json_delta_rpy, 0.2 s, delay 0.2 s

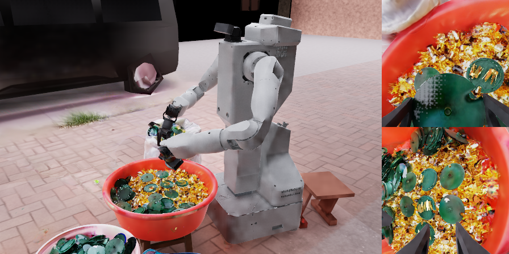R 481 -105 320, 49 36 -80, -1 -91 -42, 28. L 457 56 269, -32 -62 -72, -52 74 -42, 76. Camera 934 1631 1078, -33 -88 -34, -94 35 0

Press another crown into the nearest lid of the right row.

{"right": {"position": {"x": -13.0, "y": 20.3, "z": -13.1}, "rotation": {"roll": -1.5, "pitch": -0.6, "yaw": 0.7}}, "left": {"position": {"x": 6.0, "y": 13.8, "z": 6.0}, "rotation": {"roll": -2.4, "pitch": -2.3, "yaw": 4.7}, "grip": 0.40}}
